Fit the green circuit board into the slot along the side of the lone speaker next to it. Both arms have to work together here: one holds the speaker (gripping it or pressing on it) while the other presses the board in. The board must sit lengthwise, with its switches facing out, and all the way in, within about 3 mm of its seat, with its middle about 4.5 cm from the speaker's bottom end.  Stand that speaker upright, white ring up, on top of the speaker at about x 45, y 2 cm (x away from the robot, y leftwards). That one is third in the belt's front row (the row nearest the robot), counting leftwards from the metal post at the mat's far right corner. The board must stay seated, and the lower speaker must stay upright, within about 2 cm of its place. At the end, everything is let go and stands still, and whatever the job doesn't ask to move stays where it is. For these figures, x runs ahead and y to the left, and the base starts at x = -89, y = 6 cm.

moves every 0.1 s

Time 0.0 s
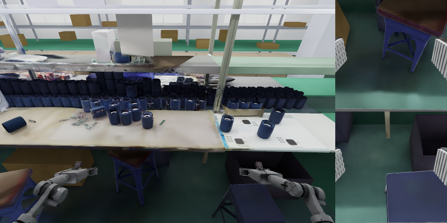C533 R609687391501566575600501498082e610635255 L391686391501566575600498500081e388635256 E500534

R482494493500496500500 L509494493497498499500
R469488487500493499500 L520487486494495497500
R455485482499489499500 L527482483492493496500
R448482479499486499500 L530481482490492495500e504499515
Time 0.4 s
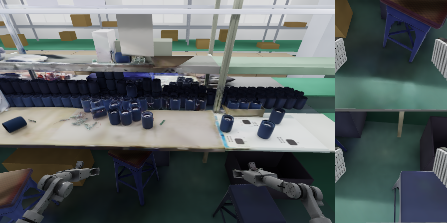C533 R593682385491567574599501511081e610635252 L397682384497575566600496509081e394635258 E500534

R448481479500483499500e517497494 L530481482489491495500e498497523
R446481478500481498500e522495499 L528479484489491496500
R448482478499480498500 L526482484488490495500
R448481479499479498500 L528482486488490495500e511493537
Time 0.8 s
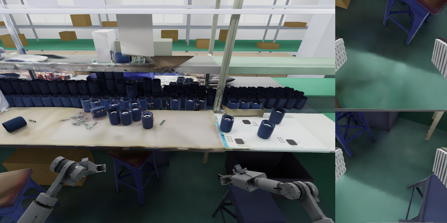C533 R568675374471569566592501539081e616633252 L407675375493587550596493526081e399634269 E500534

R449481481500479498500 L527482488488490495500e505490539
R450482482499479499500 L525482489489491495500
R449481481499479499500 L525482488489490495500
R450481482500479498500 L525483487489490495500e512486534
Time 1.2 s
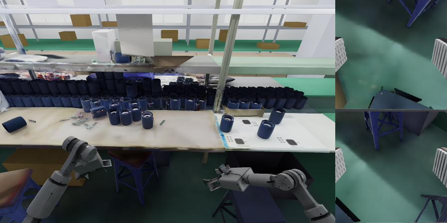C533 R544668365453571552574501567082e620631263 L417668368493595531590493542081e405629284 E500534

R447481480500479498500 L527482486488490494500e509484536
R446480481500480499500 L526481486488491495500
R446480481500481499500 L527481485489491495500
R446480481499483499500 L529481484489491495500e515484525
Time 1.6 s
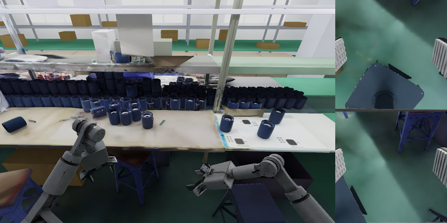C533 R521660355441573535551500586082e616629277 L427661360496599512582497556081e411623296 E500534

R451482484500487500500 L526483486491492496500e508486522
R458484488501490500500 L522485488493495497500
R468487490500492500500e485493522 L518488489495496498500
R474489492500495500500e489494518 L517490491496497498500
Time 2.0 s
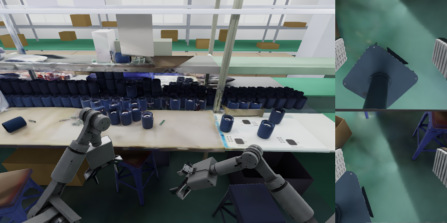C533 R503654348436573525537501593082e607627287 L434655355498600501577500563081e415619302 E500534

R488494497 L511495496e496496507
R499498502 L505499500e490499505
R502500503
R502500502
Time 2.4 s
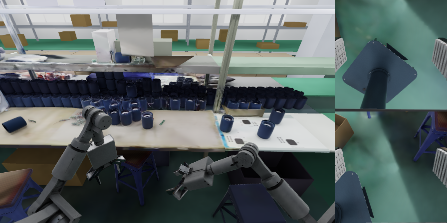C533 R501653347436573524536500593082e605627289 L437654354500600500577501563081e415618304 E500534

R501499502
R501499502 L502500500
R501500501
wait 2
B505499499
B510499499
B515498500
B518498500
B518498500
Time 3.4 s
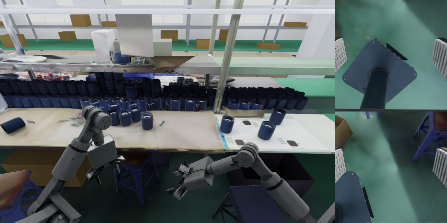C533 R502653347436573524535500594082e607626289 L438654353500600500577501564081e417617303 E500534

B518498500
B518497500
B518497500
B518497500
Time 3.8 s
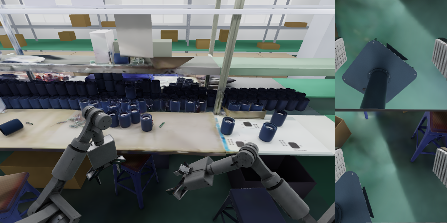C533 R501654348436573524536500593082e605628289 L437655354500600500577501564081e415618304 E500534

B518497500
B518498500
B518498500
B518498500
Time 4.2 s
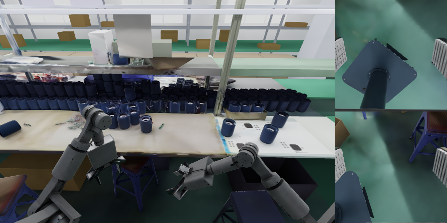C533 R500653348436573524535500594082e604626290 L435654353500600500577501564081e414617303 E500534

B518497500
B518497500
B518497500
B518497500
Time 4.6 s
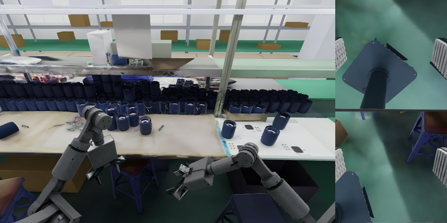C532 R503652349436573523535500594082e609625292 L439652355500600500576501565081e418616304 E500534

B518497500
B518497500
B518498500
B518498500
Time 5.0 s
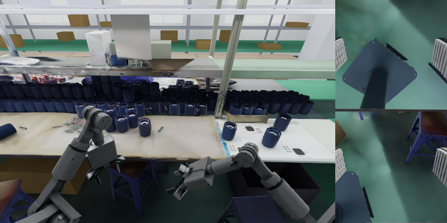C532 R503653352436573524535500594082e608627294 L439654358500600500577501564081e417618307 E500534

B518498500
B518497500
B518497500
B518497500
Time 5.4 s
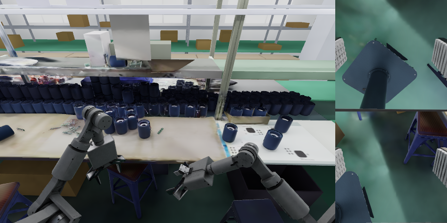C533 R502654349436573524536500593082e607628290 L438655355500600500577501564081e416619305 E500534

B518497500
B518497500
B518498500
B518498500
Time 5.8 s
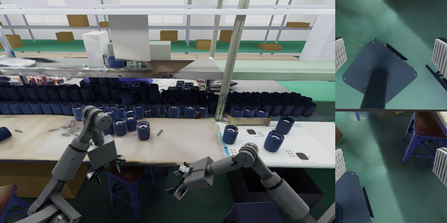C533 R504653349436573524535500594082e608626291 L439654355500600500577501564081e418617305 E500534

B518498500
B518497500
B518497500
B518497500
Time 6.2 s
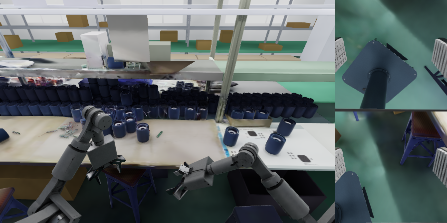C534 R498653347437573525537500593082e602627287 L434654354500600500578501563081e412618304 E500534

B518497500
B518497500
B518498500
B518498500
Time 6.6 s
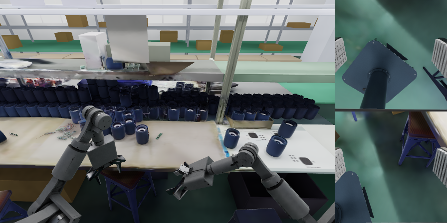C533 R501652348436573523534500594082e606626290 L437653353500600500576501565081e416617302 E500534

B518498500
B518497500
B518497500
B518497500
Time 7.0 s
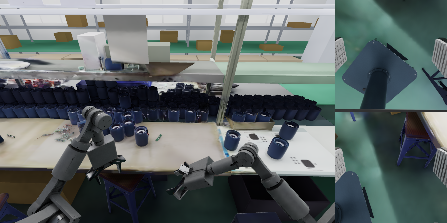C533 R500658348436573524536500593082e605632289 L436659354500600500577501564081e415623304 E500534

B518497500
B518498500
B518498500
B518498500
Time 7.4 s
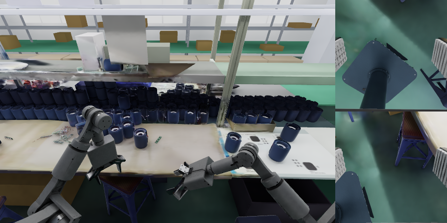C533 R506652351436573524535500594082e611625293 L441653356500600500577501564081e420616306 E500534

B518497500
B518497500
B518497500
B518497500
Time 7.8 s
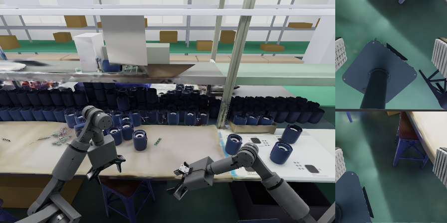C533 R500653348436573524536500593082e604626290 L436653354500600500577501564081e414617304 E500534

B518497500
B518497500
B518498500
B518498500
